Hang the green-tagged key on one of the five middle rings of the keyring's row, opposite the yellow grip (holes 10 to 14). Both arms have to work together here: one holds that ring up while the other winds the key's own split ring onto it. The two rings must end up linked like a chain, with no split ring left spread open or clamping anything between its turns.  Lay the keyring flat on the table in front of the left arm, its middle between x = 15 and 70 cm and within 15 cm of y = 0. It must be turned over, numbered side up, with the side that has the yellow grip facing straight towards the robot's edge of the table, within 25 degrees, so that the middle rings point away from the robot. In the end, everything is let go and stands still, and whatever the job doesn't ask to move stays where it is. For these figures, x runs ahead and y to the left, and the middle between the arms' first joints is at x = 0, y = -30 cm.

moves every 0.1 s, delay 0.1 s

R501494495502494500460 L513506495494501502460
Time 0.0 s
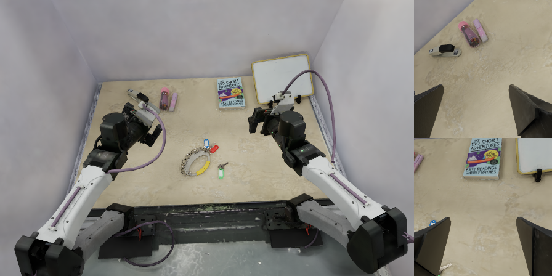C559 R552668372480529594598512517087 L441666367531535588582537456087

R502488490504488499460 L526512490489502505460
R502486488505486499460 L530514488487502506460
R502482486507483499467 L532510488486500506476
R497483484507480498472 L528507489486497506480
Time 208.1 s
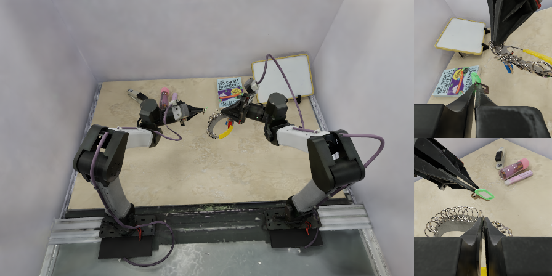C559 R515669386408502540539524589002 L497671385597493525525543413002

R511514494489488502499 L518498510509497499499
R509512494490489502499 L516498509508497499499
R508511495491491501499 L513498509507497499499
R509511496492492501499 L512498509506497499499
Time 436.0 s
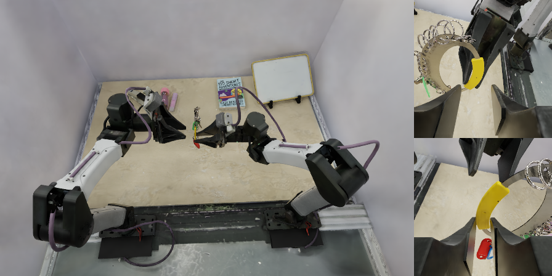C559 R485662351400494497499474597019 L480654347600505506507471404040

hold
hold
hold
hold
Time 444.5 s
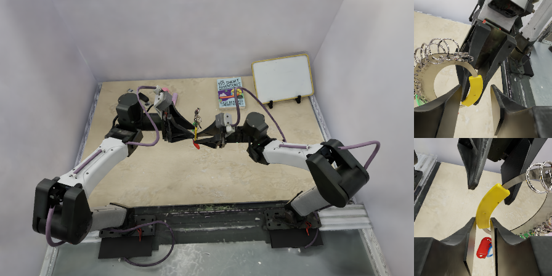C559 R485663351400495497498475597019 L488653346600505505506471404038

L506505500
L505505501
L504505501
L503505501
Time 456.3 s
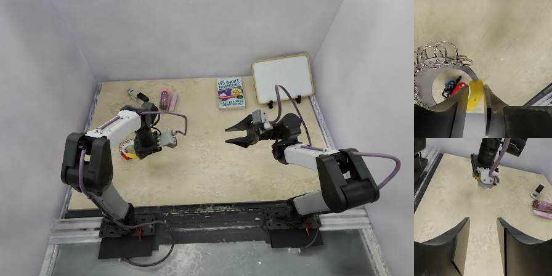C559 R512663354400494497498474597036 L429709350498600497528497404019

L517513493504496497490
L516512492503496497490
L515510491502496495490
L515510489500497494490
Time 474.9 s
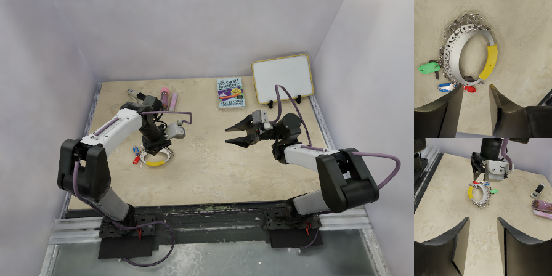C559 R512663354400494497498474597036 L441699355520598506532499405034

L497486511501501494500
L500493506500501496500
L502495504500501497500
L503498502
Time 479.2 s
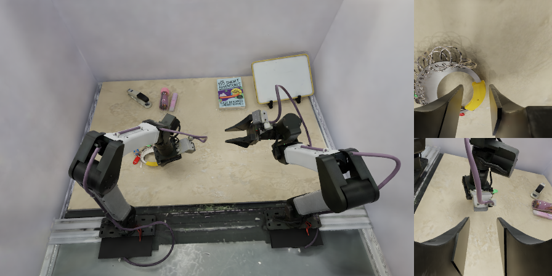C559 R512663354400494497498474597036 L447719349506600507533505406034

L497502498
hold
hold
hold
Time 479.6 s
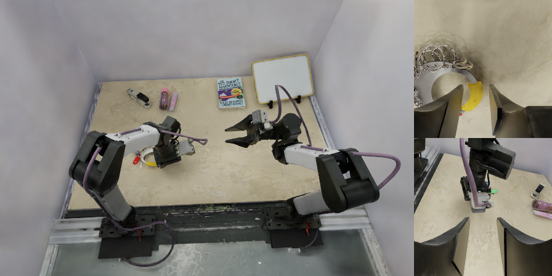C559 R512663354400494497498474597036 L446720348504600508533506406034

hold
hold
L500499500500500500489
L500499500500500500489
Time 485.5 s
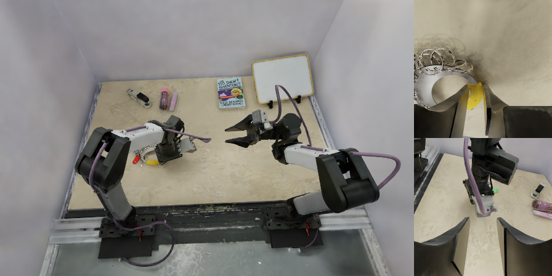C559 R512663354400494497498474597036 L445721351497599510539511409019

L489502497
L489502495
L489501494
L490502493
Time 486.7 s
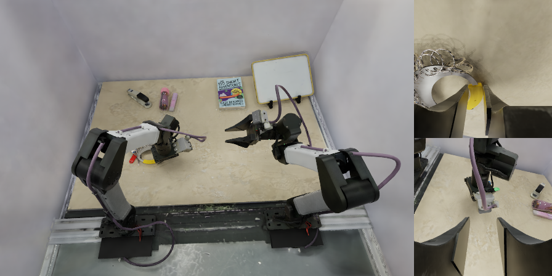C559 R512663354400494497498474597036 L441721351497599512539512409019

L500500500
hold
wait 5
L501499501500500500514
L501499501500500500506
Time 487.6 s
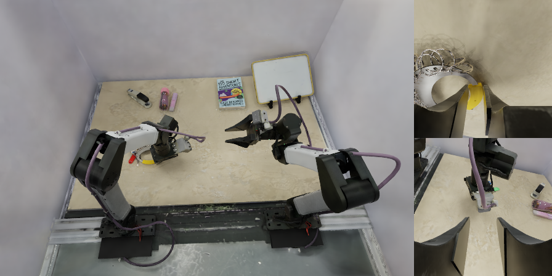C559 R512663354400494497498474597036 L441721351497599512539512409019

L501498501500500500515
L501498501500500500506
L501496501500500500507
L502494502
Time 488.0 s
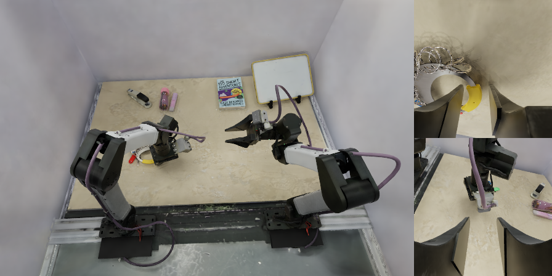C559 R512663354400494497498474597036 L441721351497599512539512409034

L502488503
L503482504
L503470506502501495500
L502460507502501491500
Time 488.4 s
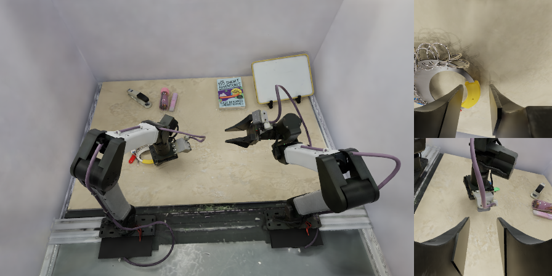C559 R512663354400494497498474597036 L441719351497599509539510408034

L499452510502502487500
L497446513502503485500
L495450515501504484500
L493456513500505485500
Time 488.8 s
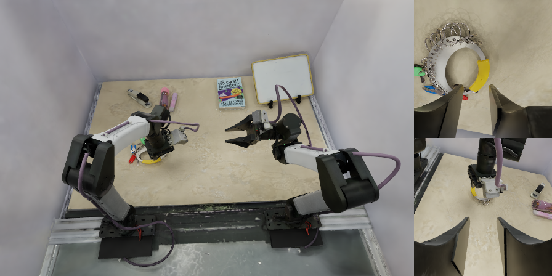C559 R512663354400494497498474597036 L439707354508599510541506409034

L492464511499506487500
L493468511500506488500
L496474509500506490500
L498480507501506491500
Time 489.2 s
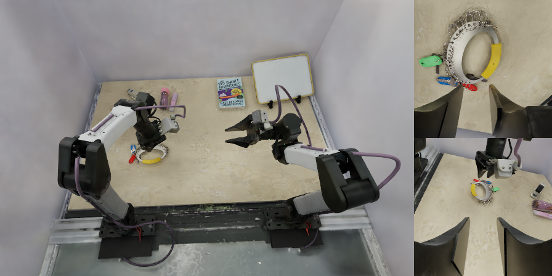C559 R512663354400494497498474597036 L435699358519598509541501409034

L501488504500505494500
L503493502500504496500
L504494502501503497500
L503495503501503498500
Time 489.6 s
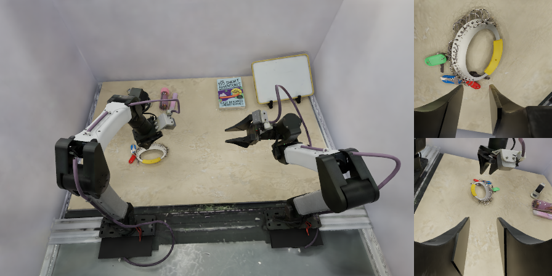C559 R512663354400494497498474597036 L435697358523597508539498408034

L503495504502502498500
L503495504502502498500
L503496504
L502497503
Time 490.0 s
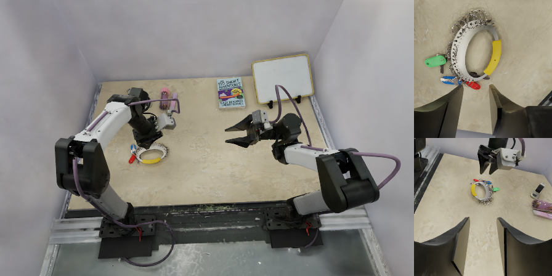C559 R512663354400494497498474597036 L435697359524597508537498407034

L501498502
hold
hold
hold
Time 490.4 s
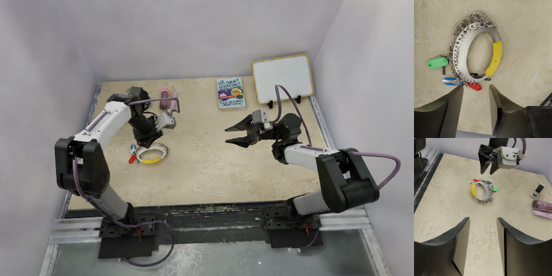C559 R512663354400494497498474597036 L436696359525597508537499407034

hold
hold
hold
hold
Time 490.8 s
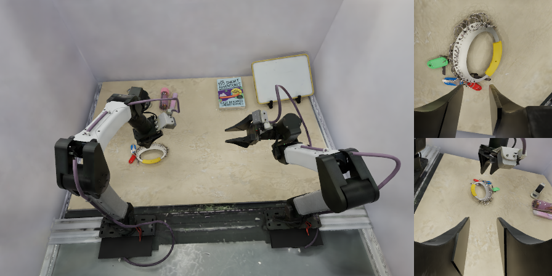C559 R512663354400494497498474597036 L436696359525597508537499407034

hold
hold
hold
hold
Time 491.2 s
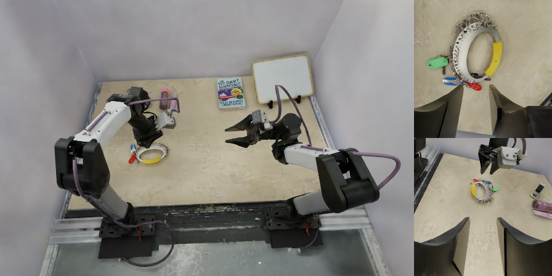C559 R512663354400494497498474597036 L436696359525597508537499407034

hold
hold
hold
hold
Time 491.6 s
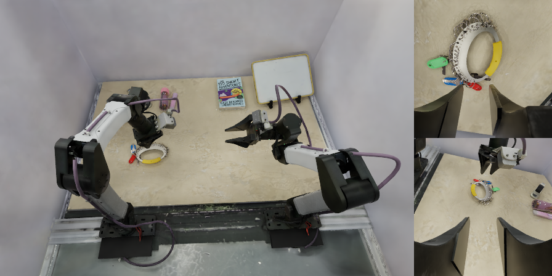C559 R512663354400494497498474597036 L436696359525597508537499407034

done
